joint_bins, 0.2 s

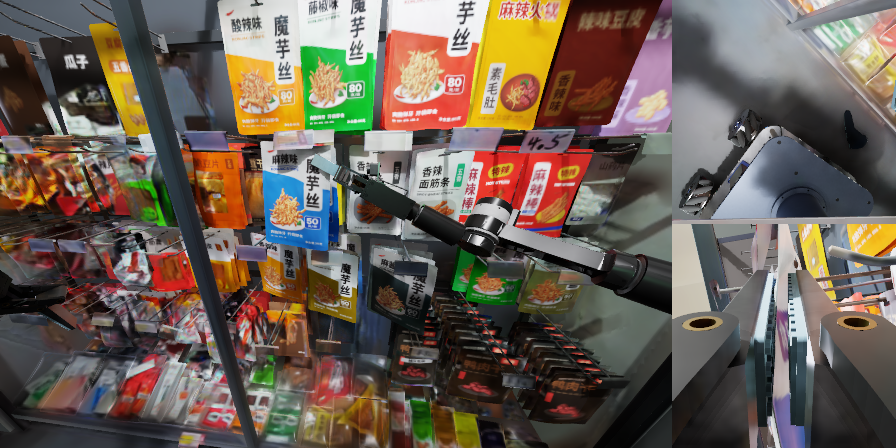R joints 10 45 -93 52 -26 64, 561 28 453, 33 85 41, 94 -26 -22, 4. L joints -55 -3 -110 76 -126 119, 344 490 197, 29 -1 -96, 60 -78 19, 84. Torso joints 81. Base. Camera 93 -1 502, 93 0 -38, -1 -100 -1

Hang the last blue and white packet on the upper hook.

128 128 130 128 128 127 7 128 128 128 128 128 128 255 128 128 128 128
